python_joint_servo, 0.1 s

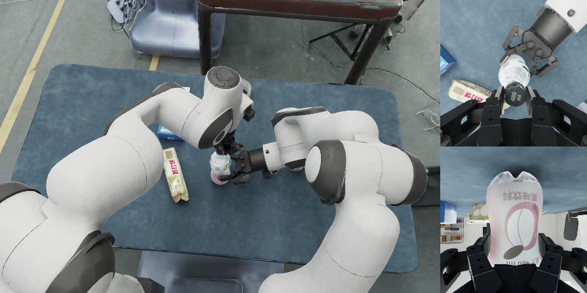R joints -15 34 17 -129 68 111 -23, 427 -16 81, -20 94 -29, -98 -21 0, 60. L joints -7 -5 -24 -131 -2 127 -36, 426 -15 249, -1 0 -100, -63 -78 0, 28. Camera -22 -35 1162, 44 2 -90, 8 -100 1
right.servo_j([-0.266, 0.588, 0.304, -2.248, 1.194, 1.930, -0.408])
right.gripper.move(0.060)
left.servo_j([-0.126, -0.079, -0.422, -2.290, -0.041, 2.209, -0.632])
left.gripper.move(0.028)

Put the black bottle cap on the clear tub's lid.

right.servo_j([-0.267, 0.589, 0.305, -2.245, 1.191, 1.927, -0.399])
right.gripper.move(0.085)
left.servo_j([-0.126, -0.079, -0.422, -2.290, -0.041, 2.209, -0.631])
left.gripper.move(0.000)
